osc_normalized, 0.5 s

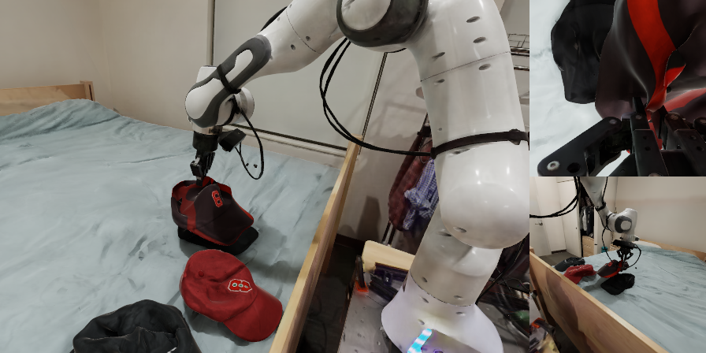R 655 -128 173, 10 4 -99, -23 97 1, 12. Camera 163 505 573, 36 -83 -42, -89 -44 10

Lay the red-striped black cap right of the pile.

[-0.246, -0.657, 0.010, 0.093, 0.039, 0.146, 1.00]
